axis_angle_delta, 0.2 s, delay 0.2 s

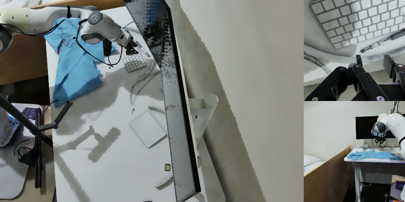R 756 369 94, 44 24 -86, -19 97 17, 41. Camera 897 -507 1156, -3 46 -89, 100 5 -1

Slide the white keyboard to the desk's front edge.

position: 5.5 -2.4 -3.7; rotation: 0.63 -0.64 -0.45 5.2; gripper: 0.6
